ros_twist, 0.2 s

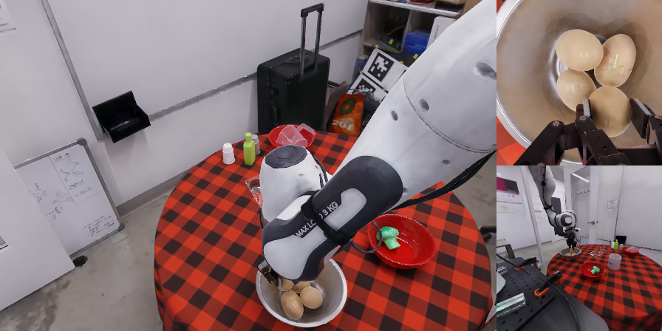R 573 170 77, -3 -2 -100, 16 99 -2, 44. Camera 302 505 750, 58 -51 -63, -69 -72 -4

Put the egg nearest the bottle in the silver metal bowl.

twist: {linear: {x: 0.000, y: -0.002, z: -0.005}, angular: {x: 0.00, y: 0.00, z: 0.00}}
gripper: {position: 0.009}
